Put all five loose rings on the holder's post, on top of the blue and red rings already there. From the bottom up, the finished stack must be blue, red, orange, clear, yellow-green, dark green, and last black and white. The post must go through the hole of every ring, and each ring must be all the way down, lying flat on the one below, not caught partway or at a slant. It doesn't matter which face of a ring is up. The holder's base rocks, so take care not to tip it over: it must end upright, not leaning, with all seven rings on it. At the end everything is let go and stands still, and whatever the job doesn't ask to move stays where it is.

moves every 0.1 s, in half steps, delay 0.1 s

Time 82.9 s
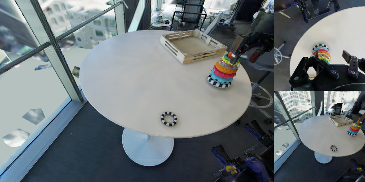C546 R598570348500600498402499482077e642448254

R467510405503504498500
R463512410506504498500
R456516417506504498500
R450520423506504498500
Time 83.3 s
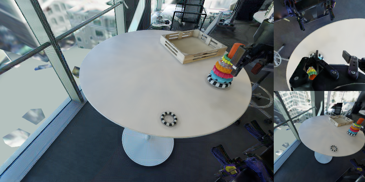C546 R592572334500600497402500482077e646447247

R445520429504504500500
R436522434504504500500
R428524439503506501500
R423526443501506502500
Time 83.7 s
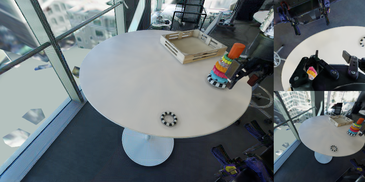C546 R584576323501600499402501481077e646447244

R416530452501506502500
R412534459
R409538466500506500500
R404540474499506498500
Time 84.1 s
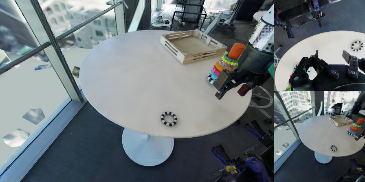C546 R574579315500600500402500481077e643447245

R398540482497506499500
R393540488497506499500
R390544495497506499500
R388546500497506499500
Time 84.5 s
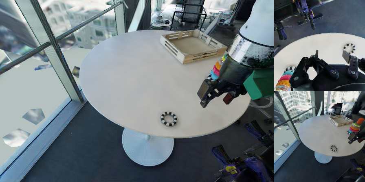C546 R561583311500600501402500481077e635448250

R388548503497506499500
R389550509497506499500
R390552514499506498500
R395552518
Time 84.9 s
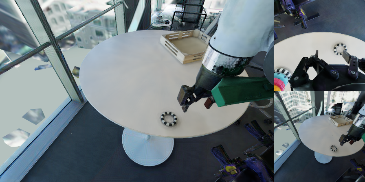C546 R548589310499600500402499481077e625450257

R406558520
R419560521
R441550519
R460552516
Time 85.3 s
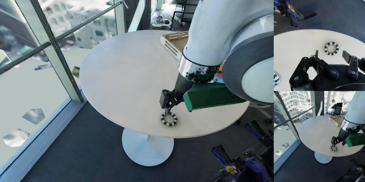C546 R536595312499600499402499482077e615454264

R474548512
R482544509
R485540507
R487536509
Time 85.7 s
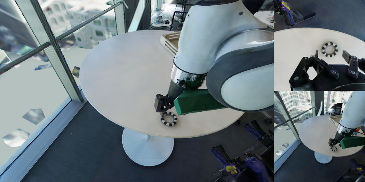C546 R534601312500600498402499482077e610458268

R487532509
R487526509
R488524508
R488524508
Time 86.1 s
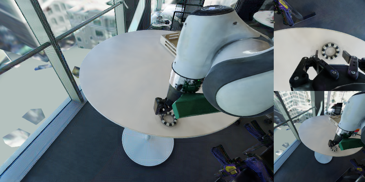C546 R534605312500600498402499482077e608459270

R488524508
R488522508
R488518508
R489514509
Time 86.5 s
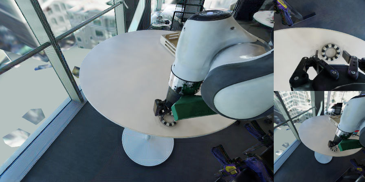C546 R534607312500600498402499482077e607460270

R489512509
R489510509
R491510508
R494508506
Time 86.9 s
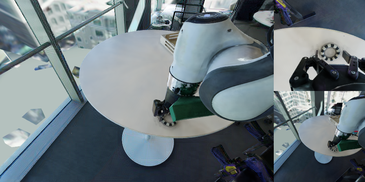C546 R533607313500600499401500483077e606461271

R498504504
hold
hold
hold
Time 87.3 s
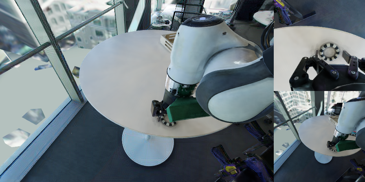C546 R532609313501600500401501484077e604462271

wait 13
R503500498
R503500498
R503500498
R503502498
R503506498
R502504499
R500504500
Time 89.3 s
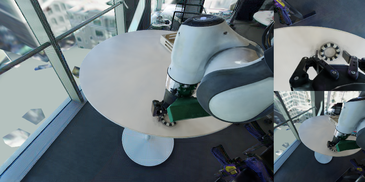C546 R532608313501600500401501484077e605461271

hold
hold
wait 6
R498502501500500500460
R498502501500500500460
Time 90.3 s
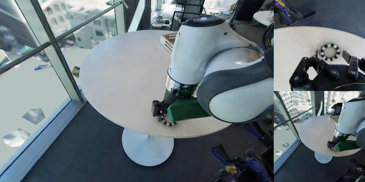C546 R532609313501600500401501484075e605461271

R498502501500500500460
R498502501500500500460
R499504503500500500460
R499504503500500500460
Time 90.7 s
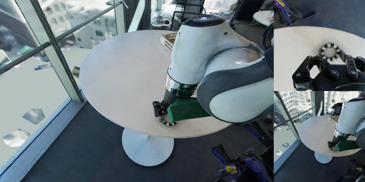C546 R532608313501600500401501484060e605461271

R500482504500500500460
R503460505
R519426519
R539398532
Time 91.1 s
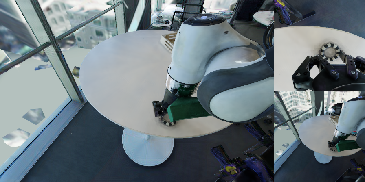C546 R532607314500600500401500484060e606461271

R570376545
R591368553
R607370555
R610376553494500499490
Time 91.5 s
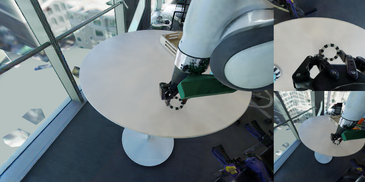C546 R539592323500600502401500484060e615455266

R612386552493500500490
R611392550493498500490
R612400552493498500490
R610406553493498500490
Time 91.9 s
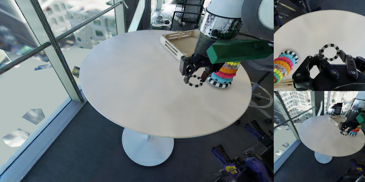C546 R554576335501600503401501484060e627450260

R599420546493498500490
R585432540493498500490
R574440538493498500490
R551456524493498500490
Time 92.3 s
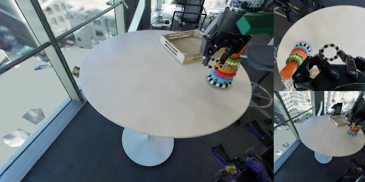C546 R569565345501600503401501484060e634448256

R551458527493498500490
R557460533493498500490
R565456542493498500490
R555460534493498500490
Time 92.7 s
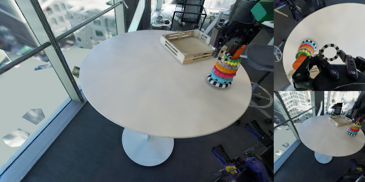C546 R577561350501600502401501484060e637448255

R557464537493498500490
R560466538494498499490
R566466543494498499490
R555472534494498499490
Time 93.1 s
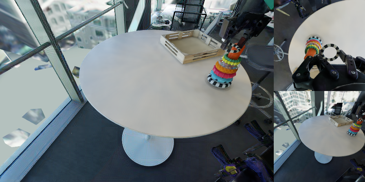C546 R586557357501600502401501485060e638448256

R553480535494496499490
R547490532494496499490
R544494531493496497490
R538498530493498497490
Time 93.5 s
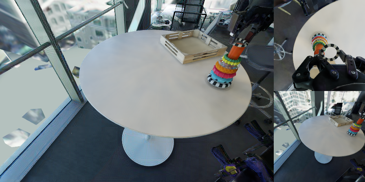C546 R594555362500600503401501485060e639448257

R532498527493498497490
R523496521492498498490
R517500515493496500490
R515502512493496500490
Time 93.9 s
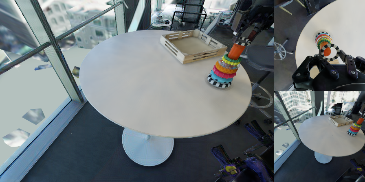C546 R599556366501600502401501485060e639448259

R511506510493498500490
R511508510494498499490
R510508512
R508506512
